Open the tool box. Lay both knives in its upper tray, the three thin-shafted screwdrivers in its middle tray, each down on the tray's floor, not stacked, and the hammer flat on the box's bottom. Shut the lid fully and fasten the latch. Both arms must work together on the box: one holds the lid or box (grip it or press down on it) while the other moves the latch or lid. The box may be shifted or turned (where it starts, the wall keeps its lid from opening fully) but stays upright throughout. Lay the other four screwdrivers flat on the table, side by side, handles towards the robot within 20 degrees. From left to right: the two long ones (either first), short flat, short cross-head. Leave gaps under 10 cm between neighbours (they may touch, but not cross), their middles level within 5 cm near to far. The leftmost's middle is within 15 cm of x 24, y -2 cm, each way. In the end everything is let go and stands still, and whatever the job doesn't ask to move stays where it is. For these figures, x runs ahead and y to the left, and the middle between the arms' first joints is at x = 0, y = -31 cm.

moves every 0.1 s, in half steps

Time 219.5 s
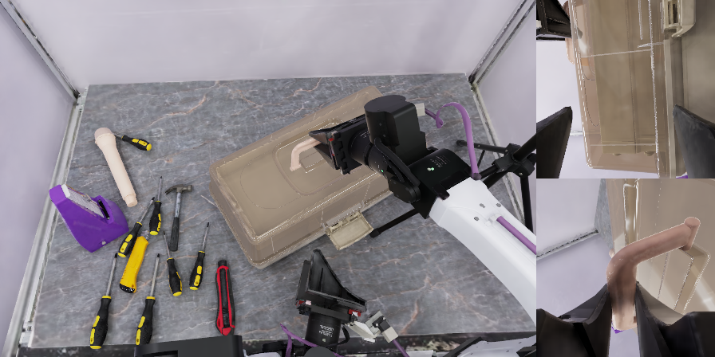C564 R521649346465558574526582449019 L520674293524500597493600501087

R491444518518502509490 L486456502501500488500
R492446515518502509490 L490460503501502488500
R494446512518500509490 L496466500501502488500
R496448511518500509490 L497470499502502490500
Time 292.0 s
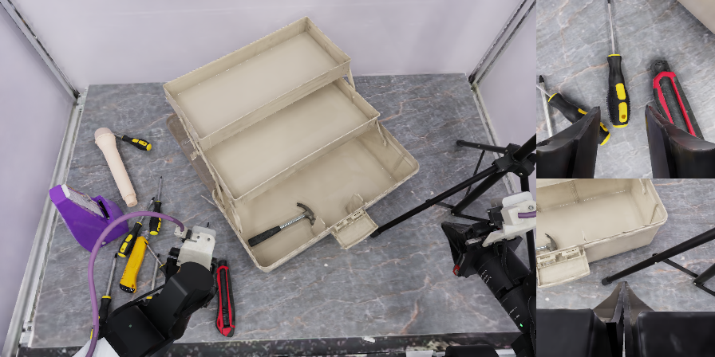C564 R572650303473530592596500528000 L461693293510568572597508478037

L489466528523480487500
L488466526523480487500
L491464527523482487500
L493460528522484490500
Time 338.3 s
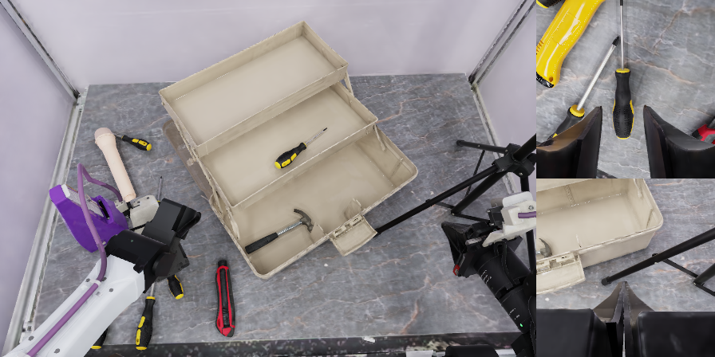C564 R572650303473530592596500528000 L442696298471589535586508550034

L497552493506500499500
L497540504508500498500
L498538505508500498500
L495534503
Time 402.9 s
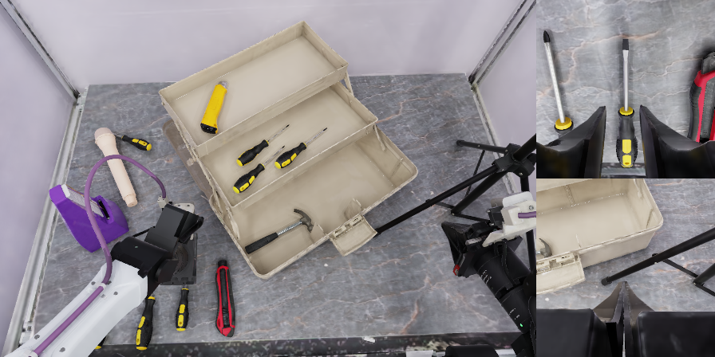C564 R572650303473530592596500528000 L453699294498595532600501500030

L536438459525492501511
L542458453534486502507
L548472457543478502511
L545486454548472504507
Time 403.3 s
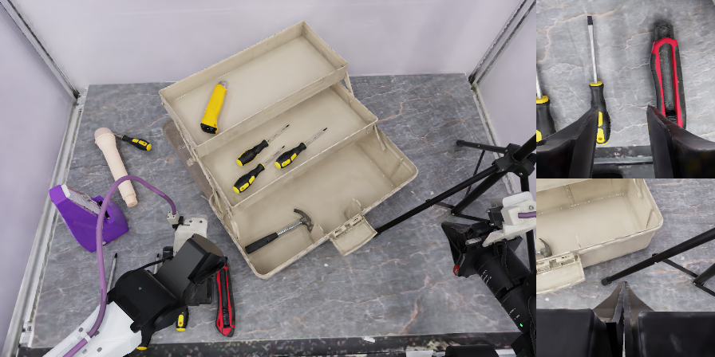C564 R572650303473530592596500528000 L463691286501587549600500498042

L537490462548468504510
L529490473548466504506
L514488487543466502505
L504490494539466503506
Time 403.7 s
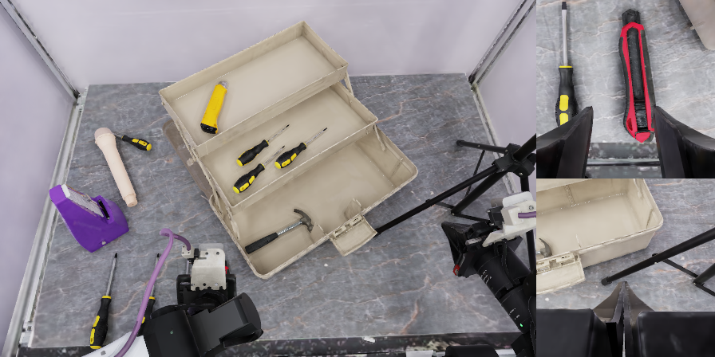C564 R572650303473530592596500528000 L471691279498576565600500504051

L501488497535470503506
L502484499532476502500
L504480500529480500500
L507474505528484498500
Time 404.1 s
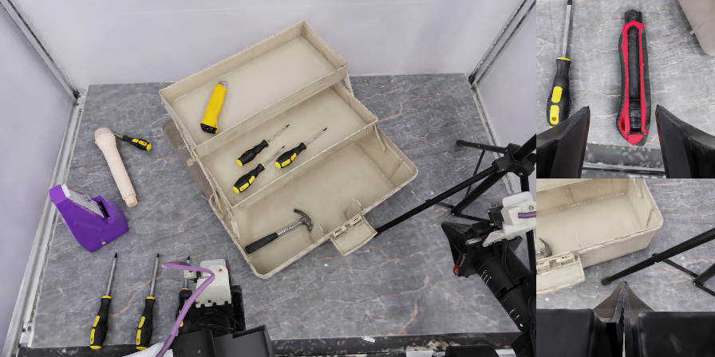C564 R572650303473530592596500528000 L472692276492568573599500511056

L508472507523486498500
L507474505522488500500
L509476505521490501500
L510476502521492501500
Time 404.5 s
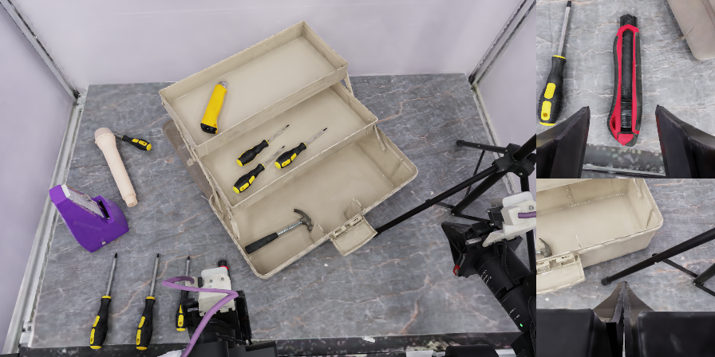C564 R572650303473530592596500528000 L474691275490563577599498515056

L504478505516494501500
L500478509512494503500
L496478511511496504500
L496478511509498505500
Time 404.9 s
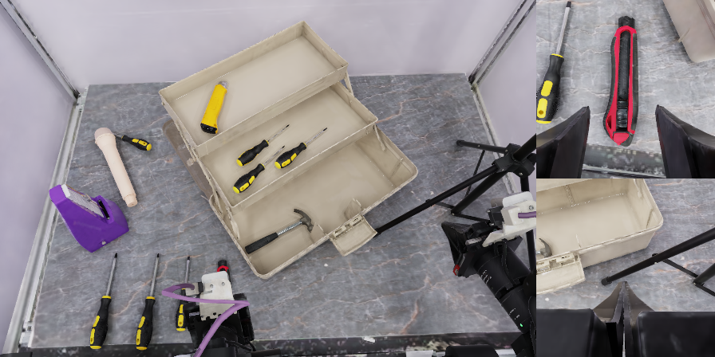C564 R572650303473530592596500528000 L475690275489561579598496517056

L498480510509498505500
L498482510507498505500
L497484508506500504500
L496490506
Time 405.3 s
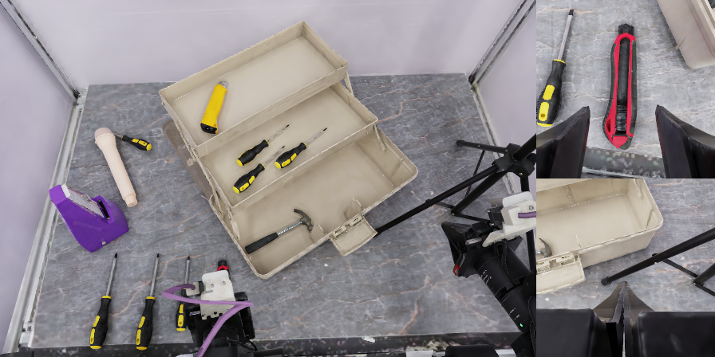C564 R572650303473530592596500528000 L475688276488558580598497518056

L495496503
hold
hold
hold
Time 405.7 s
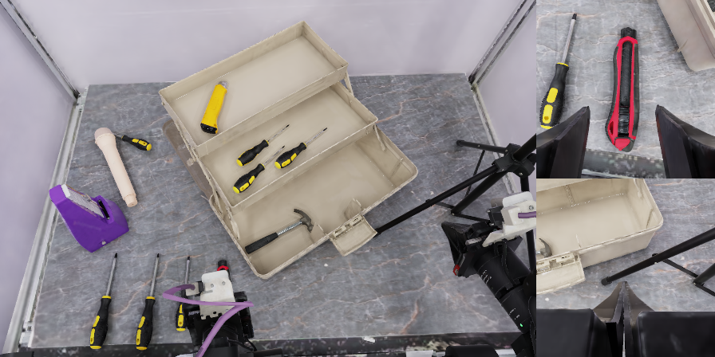C564 R572650303473530592596500528000 L475688276487557581598498517056

hold
L500510500
L500520500
L499546503499504498500
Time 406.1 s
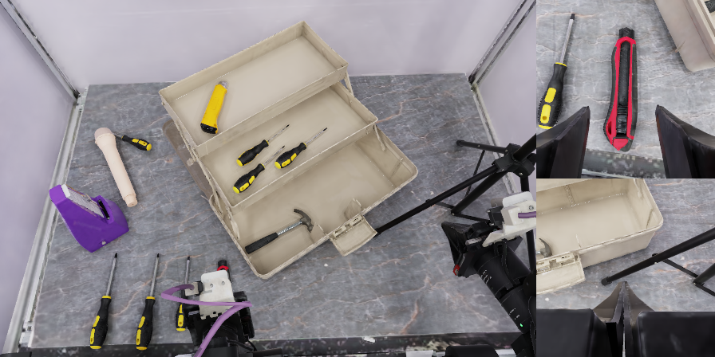C564 R572650303473530592596500528000 L475688276488557581598496517056

L496568506499506498500
L494564505498506501500
L502558513499506498500
L508550516
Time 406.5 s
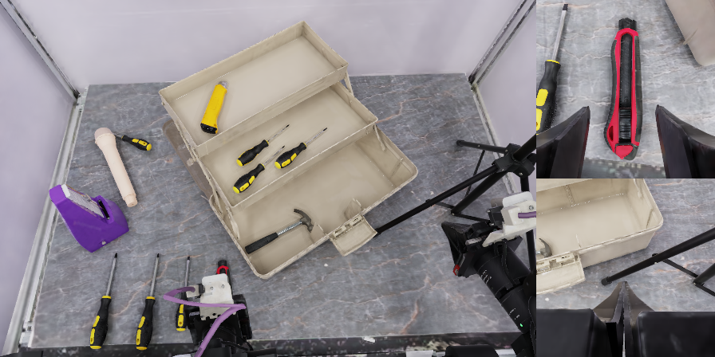C564 R572650303473530592596500528000 L474696277490558581599496515056

L503550516
L501546517
L503542516
L501538515
